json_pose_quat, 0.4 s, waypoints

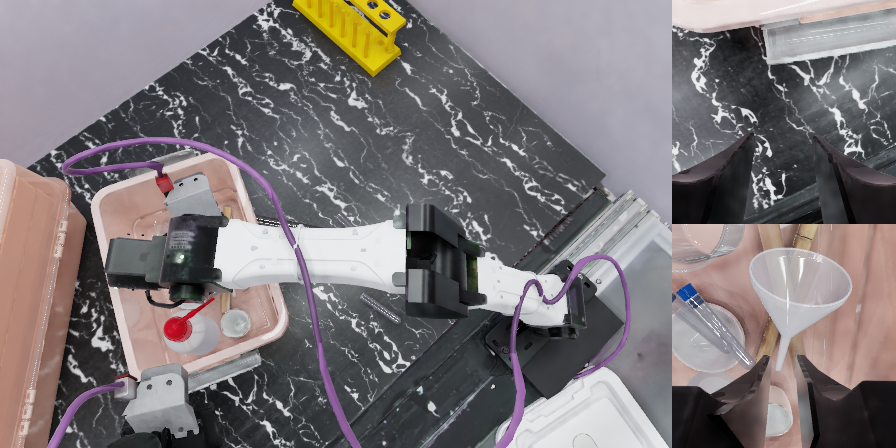R 378 33 73, 40 -16 -90, -35 -94 1, 19. L 206 188 133, 49 -27 -83, -49 -87 0, 45. Camera 152 6 776, 23 -20 -95, -66 -76 1
{"right": {"position": [0.378, 0.033, 0.073], "rotation": [0.045, 0.961, -0.171, 0.215], "gripper": 0.019}, "left": {"position": [0.206, 0.188, 0.133], "rotation": [0.073, 0.925, -0.241, 0.284], "gripper": 0.045}}

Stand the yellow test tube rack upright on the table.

{"right": {"position": [0.423, 0.018, 0.148], "rotation": [-0.010, 0.944, -0.170, 0.283]}, "left": {"position": [0.206, 0.189, 0.133], "rotation": [0.074, 0.925, -0.242, 0.283], "gripper": 0.046}}
